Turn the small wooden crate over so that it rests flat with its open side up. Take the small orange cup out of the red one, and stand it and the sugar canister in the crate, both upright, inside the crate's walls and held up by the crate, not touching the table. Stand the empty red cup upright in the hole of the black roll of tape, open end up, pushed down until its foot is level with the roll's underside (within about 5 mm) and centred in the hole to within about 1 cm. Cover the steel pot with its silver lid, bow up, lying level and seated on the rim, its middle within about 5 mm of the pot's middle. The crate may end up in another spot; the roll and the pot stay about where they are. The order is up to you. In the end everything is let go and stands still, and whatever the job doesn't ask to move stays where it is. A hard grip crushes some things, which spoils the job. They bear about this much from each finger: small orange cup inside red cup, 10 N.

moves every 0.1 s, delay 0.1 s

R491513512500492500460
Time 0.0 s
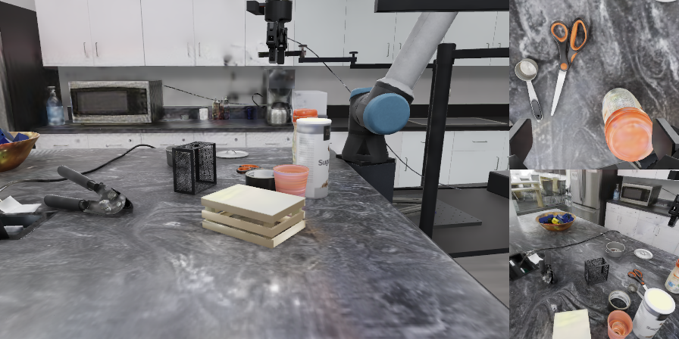C514 R518494529498600501530500595085

R483526523500484500460
R473542538500474499460
R469549544500470499460
R466554549500467499471
R467555548500467499482
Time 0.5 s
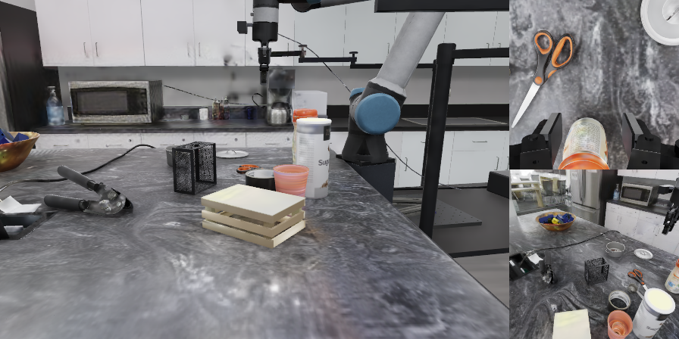C514 R507508543498600501498499600038

R467555547500467498495
R467555547500467498500
R468553546500468498500
R469552546500469499500
R477541535500476499500
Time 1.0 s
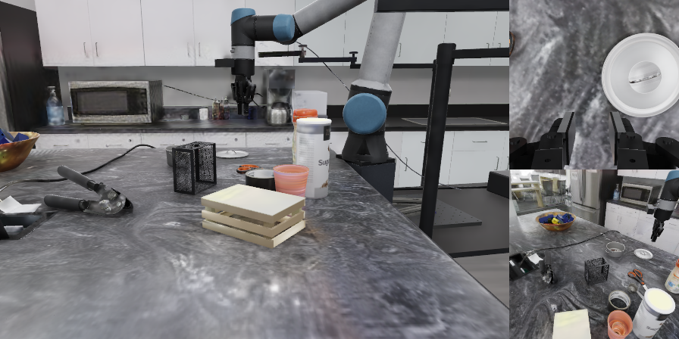C514 R491532565499600501448499585026

R484531526499482499500
R494516511499491499500
R498508505500496499500
R501501500
R502501500
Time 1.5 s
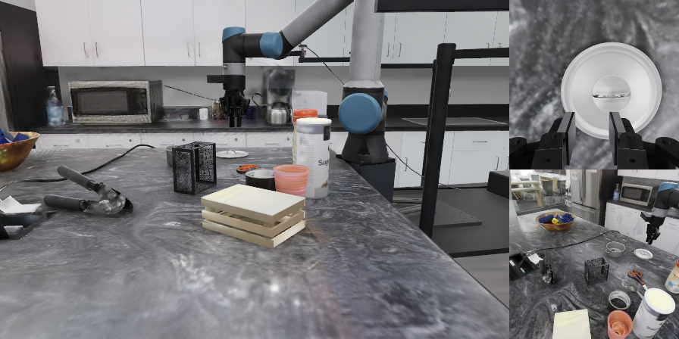C514 R485542573500600500431500573026

R501501499
R501502499
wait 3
R500505501500511500500
R499509502500522500500
R498514504500536500500
R497517505499542500500
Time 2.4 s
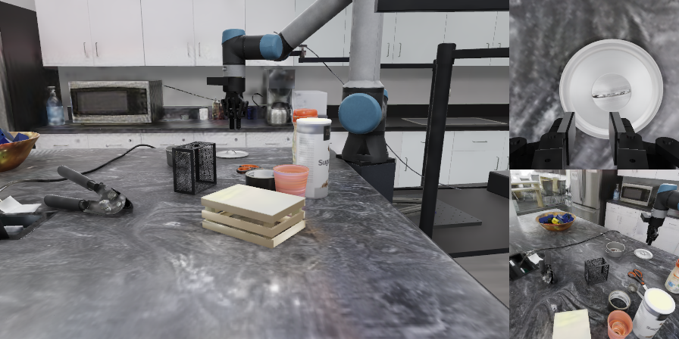C514 R485544574500600500445500584026

R497519505499547500500
R497520505500547500500
R497519505500547500500
R496519506500547500500
R496518506500546500500
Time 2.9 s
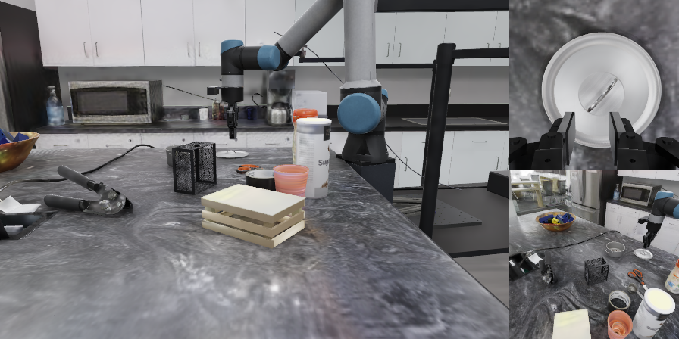C514 R484552576500600500515500599026

R497518505500544499500
R498519504500533499500
R499520503500524500500
R500520502500512500500
R501519501500507500500
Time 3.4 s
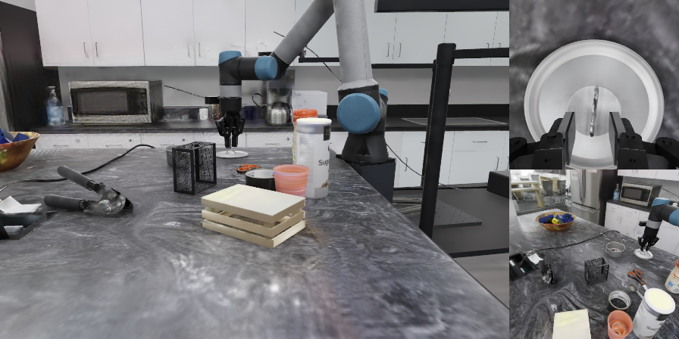C514 R482560577500600500564500577026

R500512501
R500506501
hold
hold
hold
R500501501500500500474
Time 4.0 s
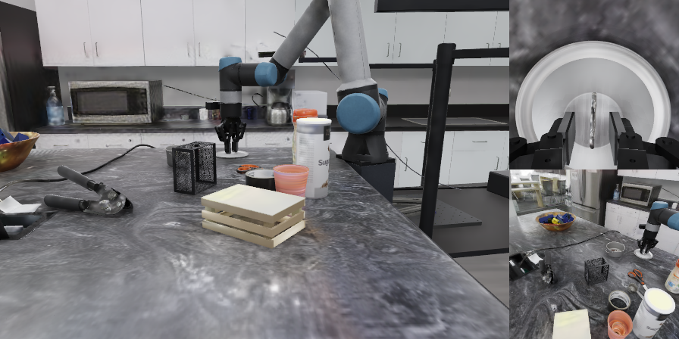C514 R482564578500600500567500574026

R500500500500500500474
R500500500500500500475
R501500500500500500490
hold
hold
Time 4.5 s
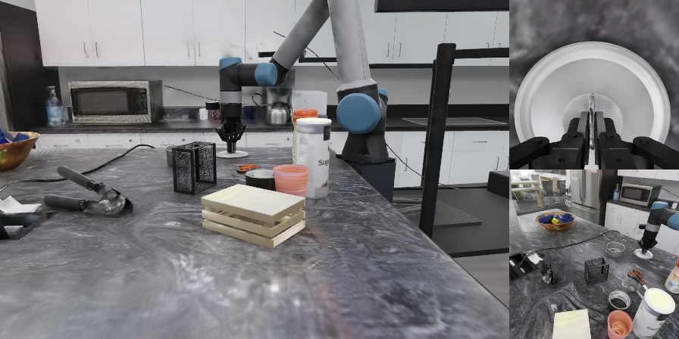C514 R482564578500600500567500574004

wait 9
R500484500
R500469500
R494454496500493500496
R489452492500486500496
R478462482500470501496
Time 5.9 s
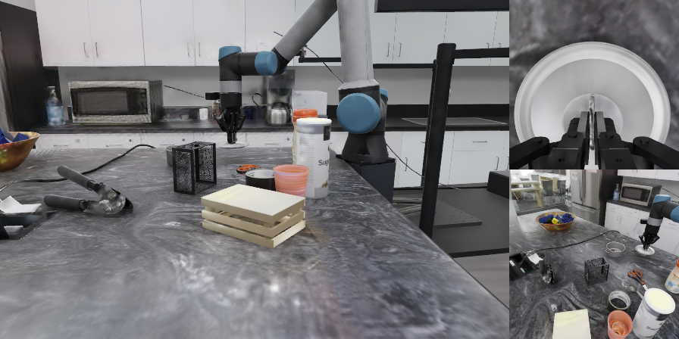C514 R482554577501600500564500577004

R471475475500459501496
R465485469500450501496
R465486469500450500496
R465487469500451500496
R465488469500451500496
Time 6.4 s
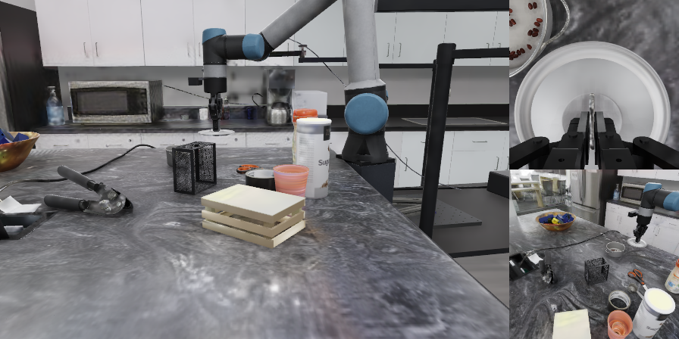C514 R469543565501600500502500600004

R466489470500452501496
R468489470500454500496
R475491477500465500496
R481494483500474500496
R490498492500488500496
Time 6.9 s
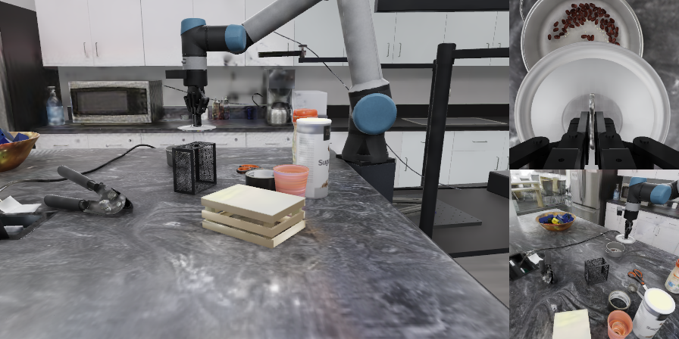C514 R456538554500600500438500579004

R495500495500495500496
R498501498
R498500498
R498500498
R499500498
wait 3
R493510491503500496496
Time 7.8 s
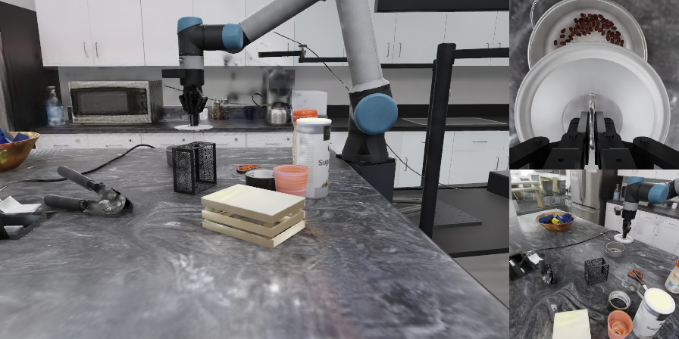C514 R454537552500600500433500574004

R486520482507500493496
R484526480508500492496
R488523484506500494496
R493519491503500496496
R495517494
